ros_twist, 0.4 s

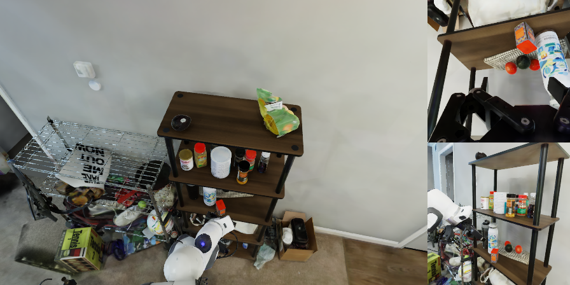R 516 -1 239, 68 -12 -72, 19 98 2, 88. Camera -20 -75 1469, 63 15 -76, 23 -97 0

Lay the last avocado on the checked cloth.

twist: {linear: {x: -0.006, y: 0.092, z: 0.162}, angular: {x: 0.00, y: -0.04, z: 0.10}}
gripper: {position: 0.088}
